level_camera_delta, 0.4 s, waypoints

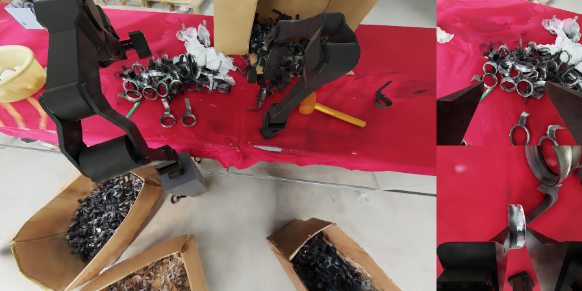R 227 476 513, 1 100 -2, 100 -1 -7, 16. L -320 277 452, -28 66 70, 93 0 38, 86. Camera 546, 0 92 40, 100 0 0

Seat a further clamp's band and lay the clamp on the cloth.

R460436501511496503484 L500500500500500500500
